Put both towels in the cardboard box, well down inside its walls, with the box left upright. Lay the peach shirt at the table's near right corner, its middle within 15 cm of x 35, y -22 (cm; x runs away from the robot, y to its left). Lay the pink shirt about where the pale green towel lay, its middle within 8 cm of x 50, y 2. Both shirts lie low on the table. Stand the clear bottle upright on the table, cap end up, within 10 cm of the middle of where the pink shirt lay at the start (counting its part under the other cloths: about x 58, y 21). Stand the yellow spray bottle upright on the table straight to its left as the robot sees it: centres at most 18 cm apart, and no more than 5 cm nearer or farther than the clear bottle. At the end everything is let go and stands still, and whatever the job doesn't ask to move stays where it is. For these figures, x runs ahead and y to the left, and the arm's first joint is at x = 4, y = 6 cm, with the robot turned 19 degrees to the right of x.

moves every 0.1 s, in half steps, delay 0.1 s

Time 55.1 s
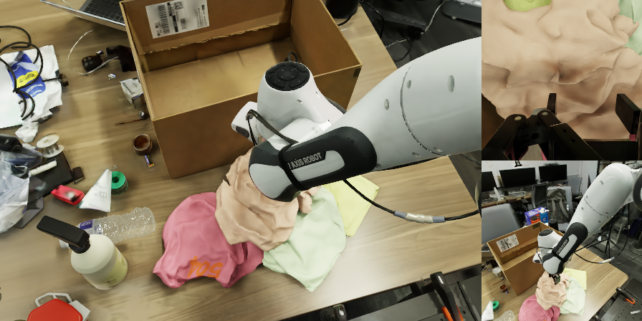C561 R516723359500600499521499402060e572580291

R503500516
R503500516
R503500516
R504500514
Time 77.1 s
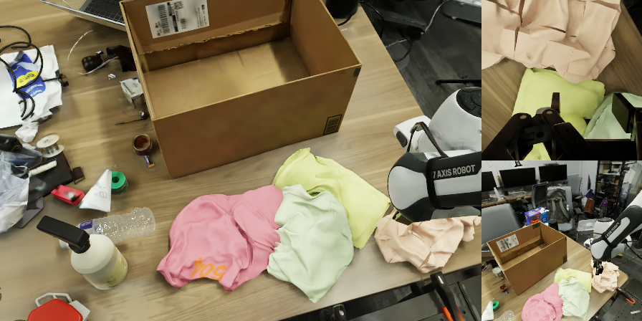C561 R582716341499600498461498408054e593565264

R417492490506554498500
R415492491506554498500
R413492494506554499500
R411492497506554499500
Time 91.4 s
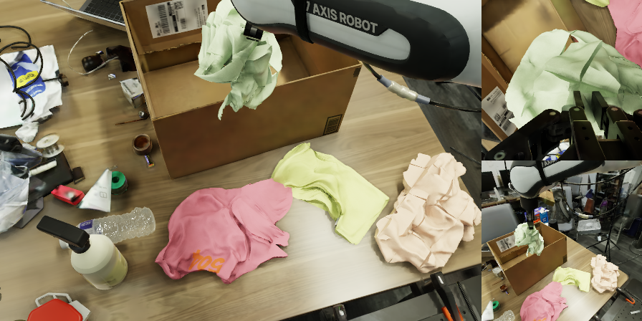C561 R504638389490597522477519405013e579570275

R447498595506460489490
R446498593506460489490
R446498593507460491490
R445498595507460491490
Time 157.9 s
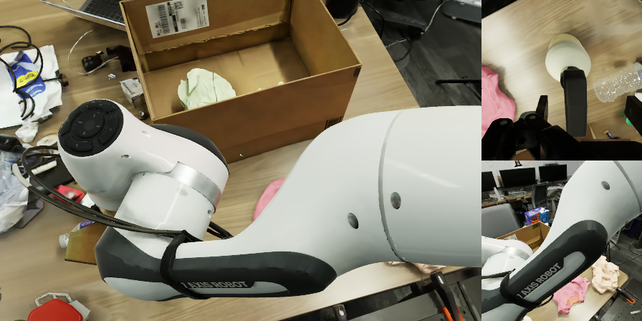C561 R460680315500600505402499520077e563572267

R407516512513550510500
R401532519513552510500
R396538525514552512500
R391538530514552513500
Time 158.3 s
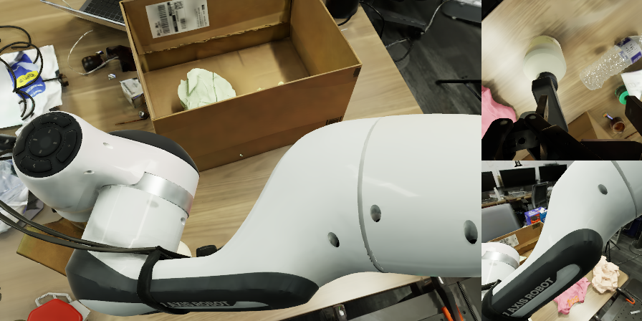C561 R451677314498599512409493540077e560574267

R387534531515552515500
R386534529515552515500
R386534527515552515500
R388544529514552513500
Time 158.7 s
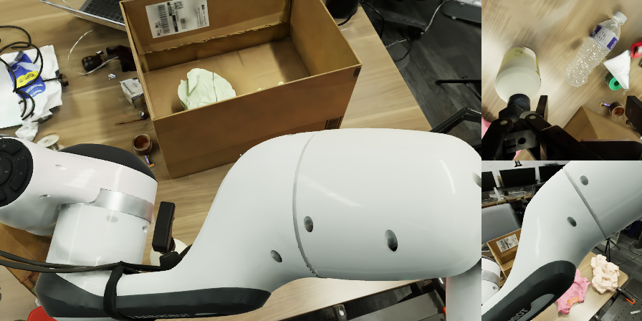C561 R437680317496597523426482564077e549581269

R393554529514552512500
R402572531513548510500
R409586532513546510500
R423598533512538508500
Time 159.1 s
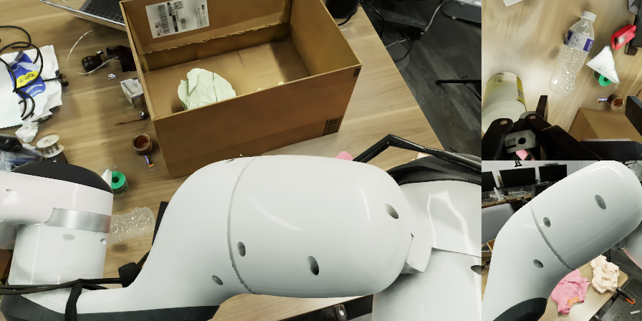C561 R424685320497595530446473580077e538590269

R434606533511532506500
R445610530509526505500
R454612529507522506500
R462614527506518504500
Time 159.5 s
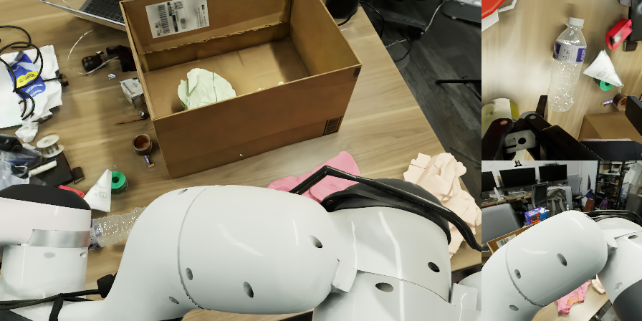C561 R417698323500593536461467586077e528602269

R468612527506514504500e448594490
R472586521504508505500e458574483
R473582514502506506500
R475574507499504507500
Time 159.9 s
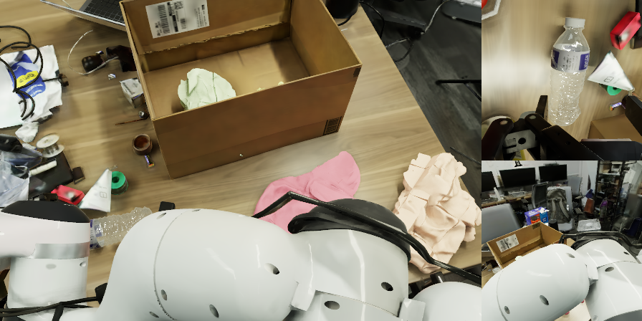C561 R416709326503592539467464587077e523611269

R476572506499504507500
R480564509497504508500
R482562508496502506500e480548489
R483558505496502506500e480546485
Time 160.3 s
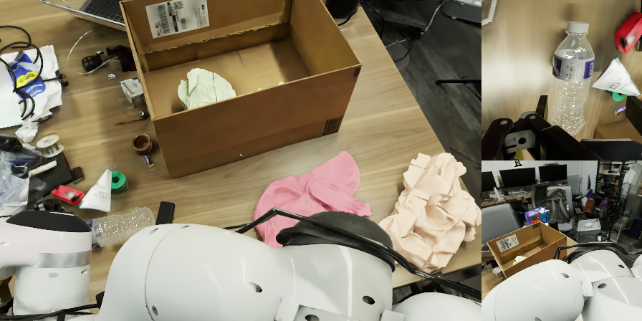C561 R415716327504591541469462587077e520616267

R482552503496500506500
R481550502498498505500
R484548503495496504500
R485548506495498504500
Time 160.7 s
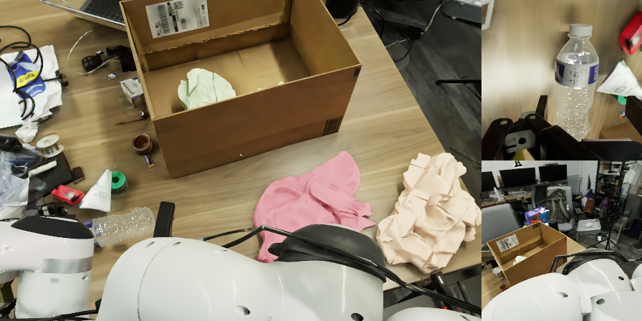C561 R414721328504591541472462588077e518619265

R487548506495498504500e486540487
R487544506495498504500e486538482
R486538504495496504500
R485532500497494503500
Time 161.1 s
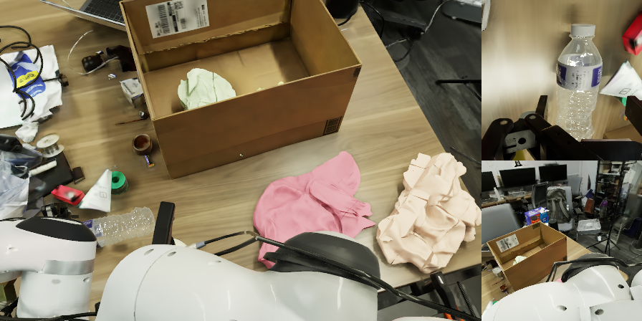C561 R415723328504591540474462589077e517622264

R486530502497494503500
R487528506495494504500
R489528505495494504500
R492526506497496503500
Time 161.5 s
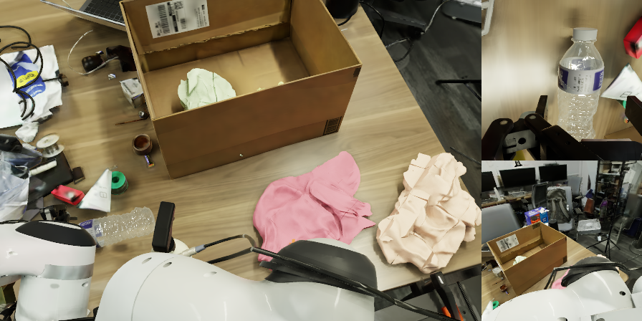C561 R414724328504591541473462588077e517623262

R493518503
R496510502
hold
hold
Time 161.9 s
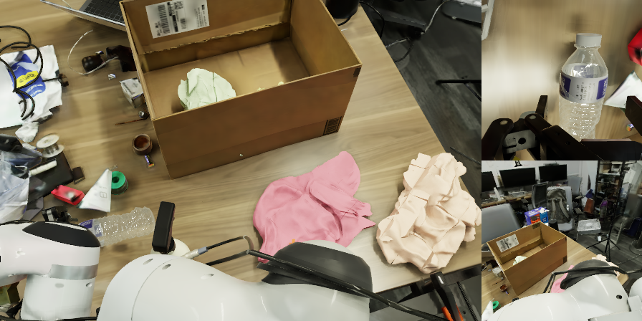C561 R413728328502592540472462588077e516625262

R500494500
R502496499
hold
R504500500
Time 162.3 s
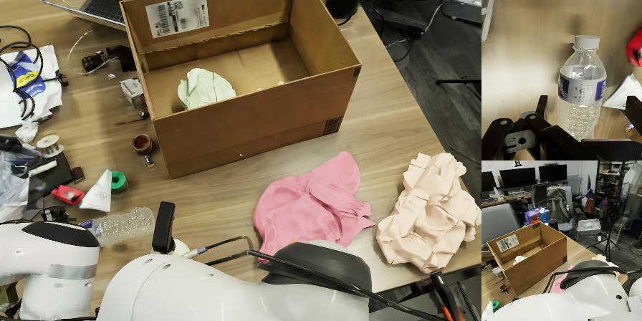C561 R412727329501592540472462588077e516626263

R504500498
R504500498
R503500497
R503500497
R503500497
R503500497
R503500497
R503500497
R503500497
R503500497
R504498498
R504498500
R504498500
R500520515
R496542530499504498500
R494566542500504500506
R487582551501502502506
R483588547501500502505
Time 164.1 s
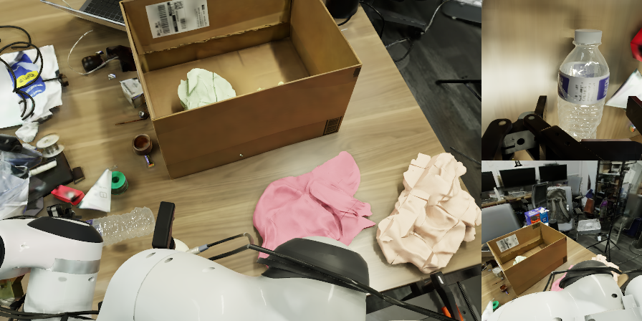C561 R414731332504592538474464589081e516629265

R478586540e492618523
R476570530e496606515
R475552522505496502500
R474536516507496501500
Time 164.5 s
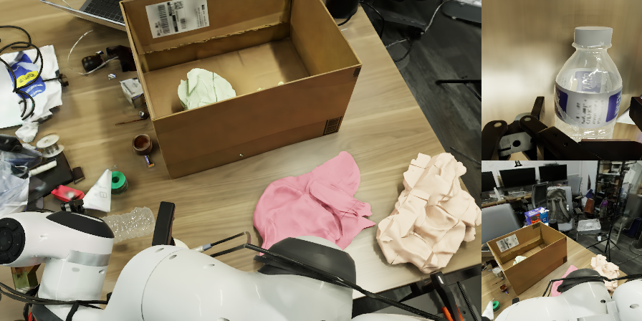C561 R415743337504593536475466591083e515639269

R476526510507496501500
R480516509505496502460
R484510509505496502460
R486506508505498502460
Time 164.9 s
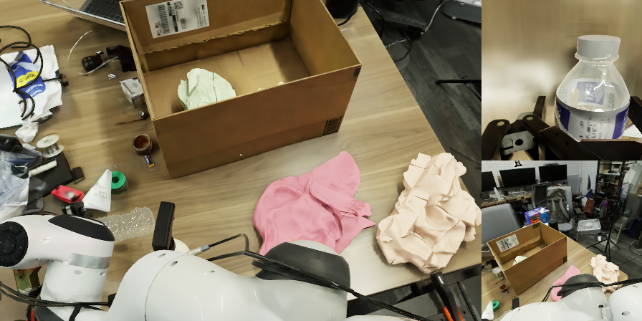C561 R414746338504593537475465590080e515645269

R485504506505498502460
R487504506504498500460
R489506505504498500460
R489508505504498500460
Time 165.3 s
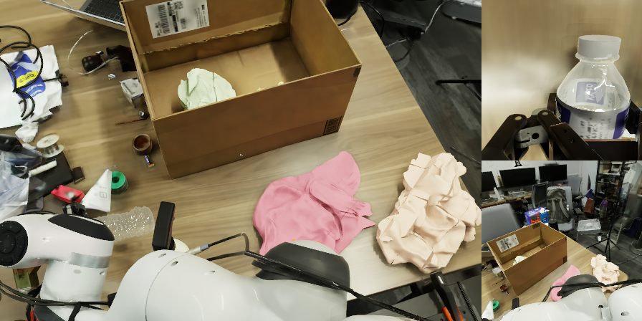C561 R413746338503593537475465590060e515646270

R490506502503498501460
R496506500
R499506498
R501506497
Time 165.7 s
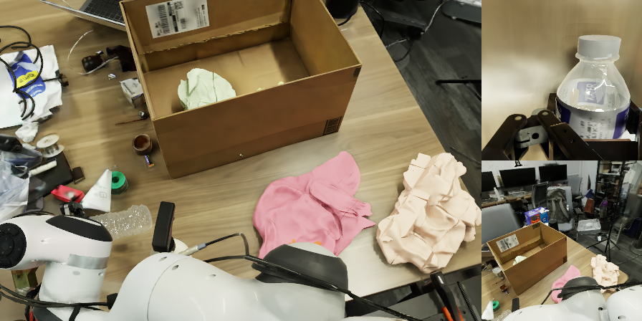C561 R412746339502592539474463589060e515649270

R503506497
R503480488
R504456479
R503418472
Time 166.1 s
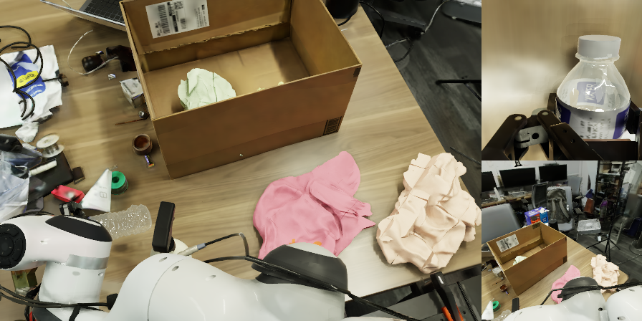C561 R411746339502592539474462589060e515648270

R505380472
R512366477e498372451
R521366482e502376454
R529406487
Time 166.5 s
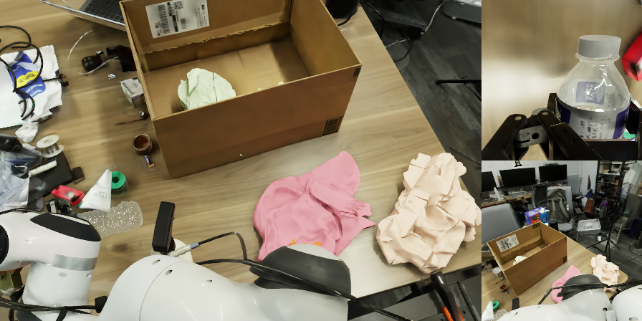C561 R408734337500592540474461588060e515641267

R533444490498502494490
R532476493
R531490495
R526490495
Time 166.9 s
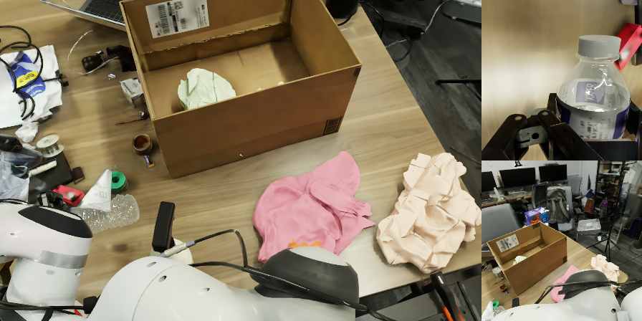C561 R409726336501592540473462588060e515634264

R522484495
R518484497
R519490498
R523504503
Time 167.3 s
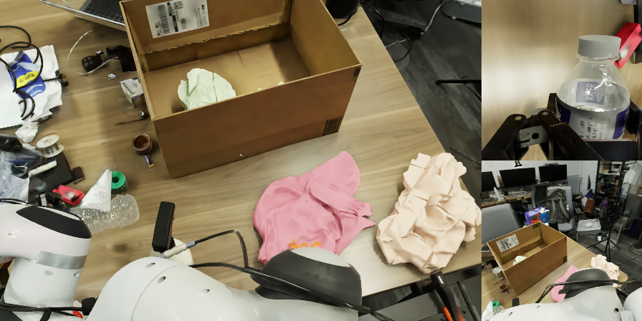C561 R409723335501592540473462589060e515632263

R522516506
R517522508
R507518506
R499510503
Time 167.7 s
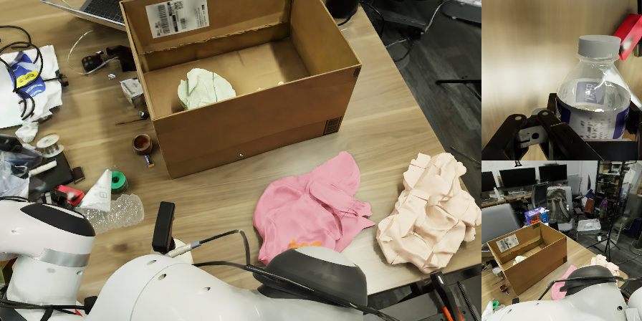C561 R412723335503592539474463589060e515629262

R494502501
R491498499
R492498501
R494500502
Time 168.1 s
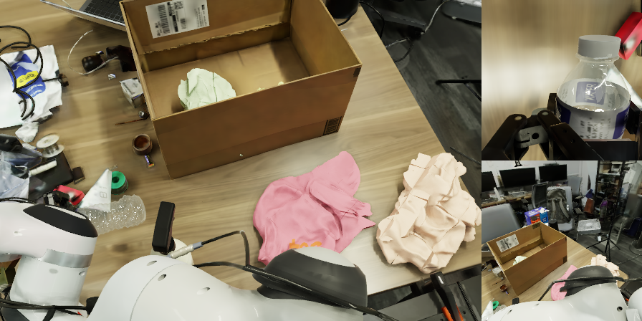C561 R412724335503592539474463589060e515629262

R495500504
R495500504
R494500502
R496502502
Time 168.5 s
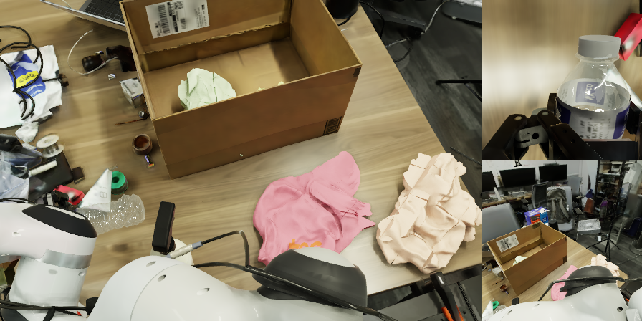C561 R412724335503592539473463589060e515629262

R499504503
R499504503
R499504503
hold
hold
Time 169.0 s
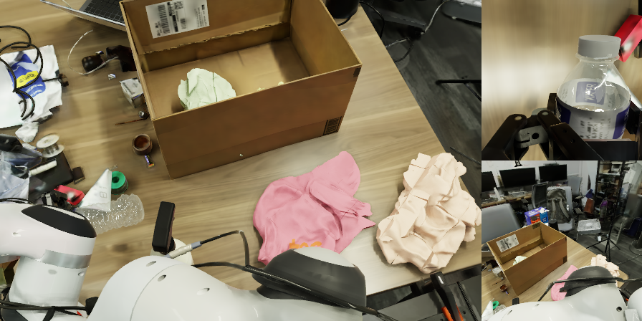C561 R412724335502592539473463589060e515630262

hold
hold
hold
R504500498
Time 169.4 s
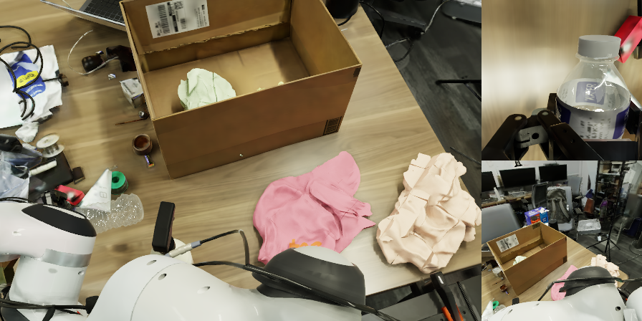C561 R411724336502592539473463589060e515630263

R504500498
R504500498
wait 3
R503468501
R503436503498500501490
R520394507491496510490
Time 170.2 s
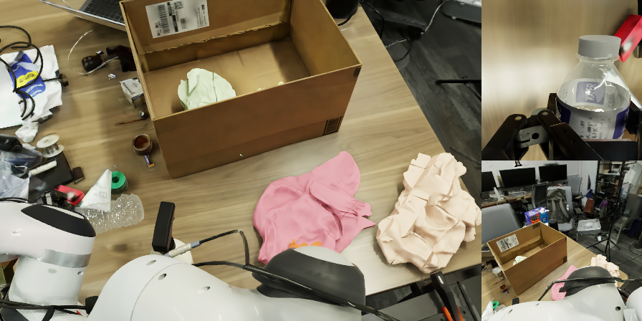C561 R411723336502592539474463589060e515629263

R540362511486494519490
R568356516478490529490
R593364514470486537490
R610382503464484542490
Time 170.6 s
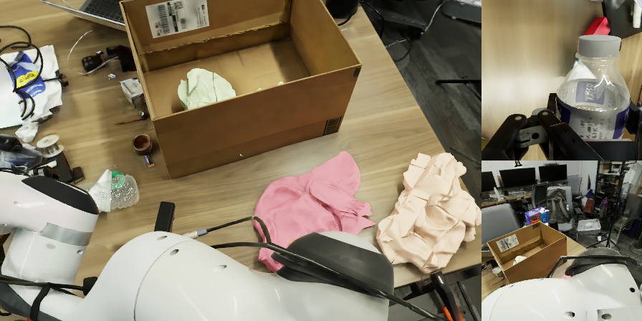C561 R412706341493593537476462589060e520616263

R619392494460482543490
R620400485461480545490
R618402482463480546490
R618410482468482547490
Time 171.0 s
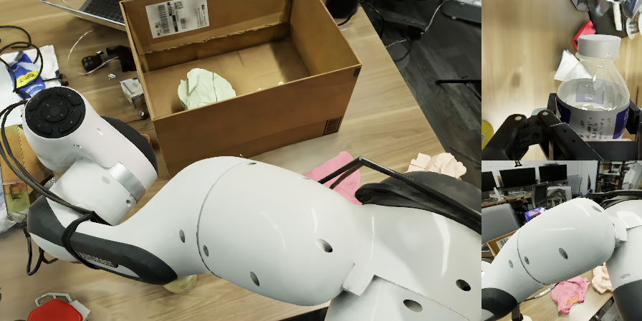C561 R424689346472594519476473593060e535593269

R617418483470484548490
R617434483474484546490
R616448485475486543490
R616464487477488543490
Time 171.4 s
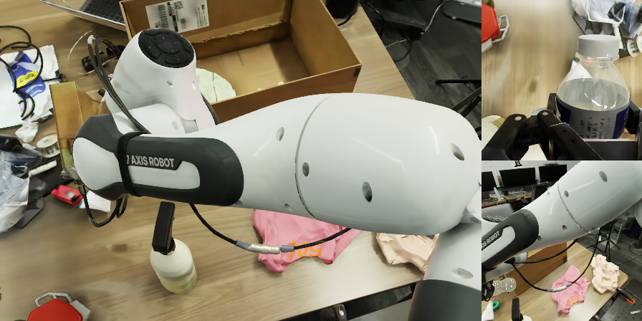C561 R436677346450586500472483595060e552580274

R617476484476488541490
R618488480474488542490
R619494477474488542490
R616504476474490542490
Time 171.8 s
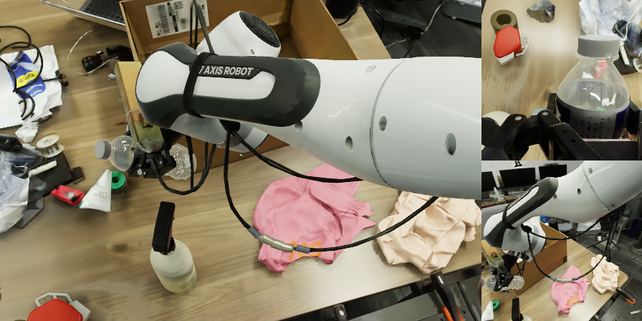C561 R450673346433573485468490594060e563575275

R613512475476492541490
R611520474476492541490
R610522477476494541490
R606528478476494541490
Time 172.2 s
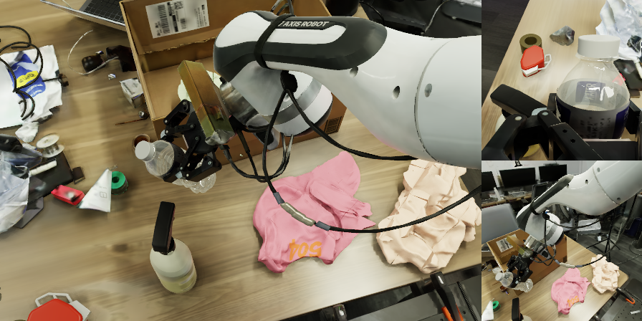C561 R462674343423558471462496592060e570573278

R601532483476496541490
R584552483476498536490
R569570483477500534490
R546586480481500528490
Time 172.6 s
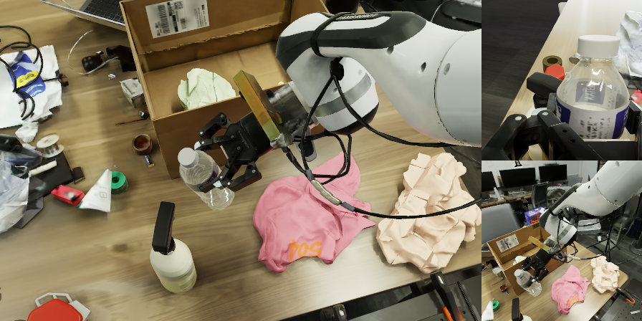C561 R477676339417537459456500590060e573574283

R528596479484502524490
R514602481487504521490
R508602483490504517490
R505604491491504515490e479568572
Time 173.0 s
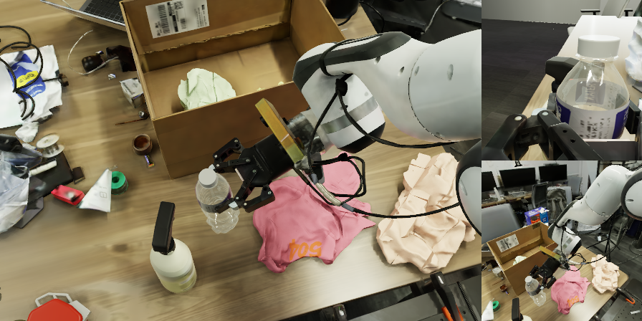C561 R483689333414521453452502588060e570582294

R504600498494504511490e483570571
R501576508495506509490
R503568512498508505490
R502560514499508503490
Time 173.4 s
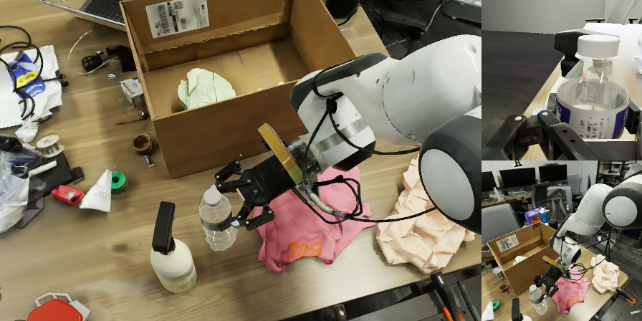C561 R483701330414514450450503587060e568591303

R502556514501508502490
R501548513500508500490
R504546514500510500490
R504542514500510500490
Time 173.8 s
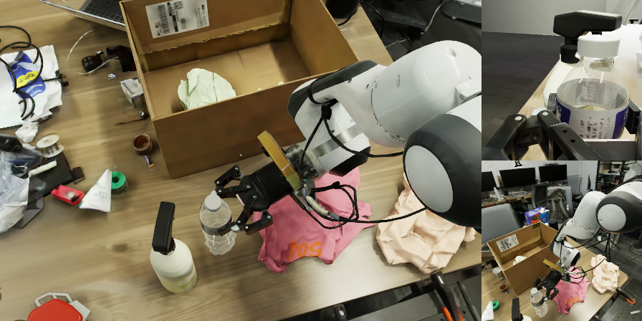C561 R483707330414513450450502586060e566595306

R506540513500510500490
R506536513500510500490
R506534513500510500490
R506534513499510498490
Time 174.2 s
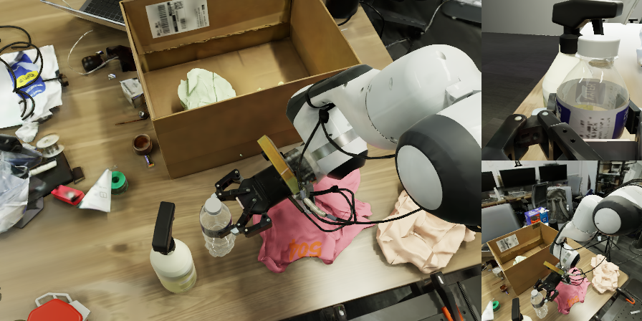C561 R482711330414512450450502587060e565598308

R506534513499508498490
R507530512501508497490
R507524510502508499490
R507520510502508499490
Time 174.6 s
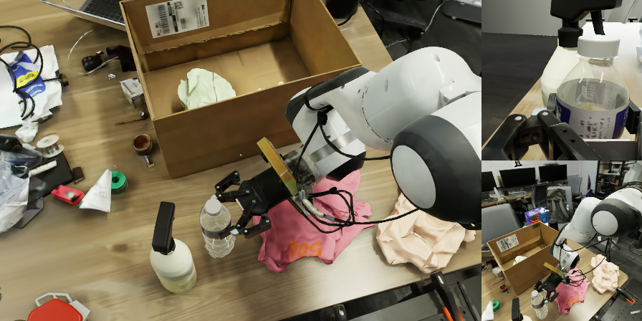C561 R482713331414512450450503587060e565600309

R508518509501510497490
R508518509499510498490
R508516509499510498490
R509516507501508497490
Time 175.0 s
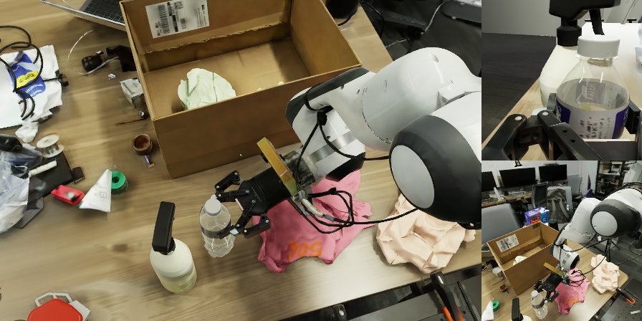C561 R482713331414512451451502587060e565601310

R508514503501506497490
R507510501
R504506500
hold
